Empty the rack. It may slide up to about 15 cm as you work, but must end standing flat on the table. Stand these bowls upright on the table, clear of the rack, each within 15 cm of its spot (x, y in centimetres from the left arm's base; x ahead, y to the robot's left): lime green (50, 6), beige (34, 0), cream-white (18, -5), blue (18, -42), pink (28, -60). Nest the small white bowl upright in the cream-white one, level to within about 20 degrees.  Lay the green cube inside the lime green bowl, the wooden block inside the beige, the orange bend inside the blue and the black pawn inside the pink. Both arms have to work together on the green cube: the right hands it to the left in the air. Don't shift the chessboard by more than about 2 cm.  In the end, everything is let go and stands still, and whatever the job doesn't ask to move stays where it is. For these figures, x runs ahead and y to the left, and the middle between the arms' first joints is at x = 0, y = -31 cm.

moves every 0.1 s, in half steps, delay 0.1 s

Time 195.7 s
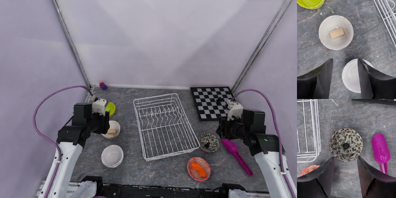C549 R587666339488569572599499517039 L446665349519568571596501473040

hold
hold
hold
hold
hold
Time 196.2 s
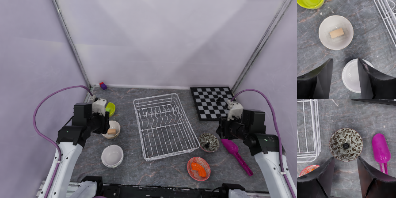C549 R587666339488569572599499517039 L446665349519568571596501473040

hold
hold
hold
hold
hold
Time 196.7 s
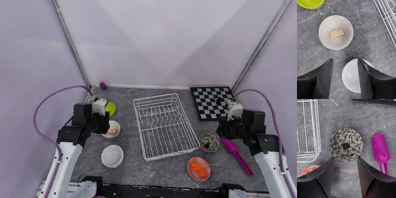C549 R587666339488569572599499517039 L446665349519568571596501473040

done
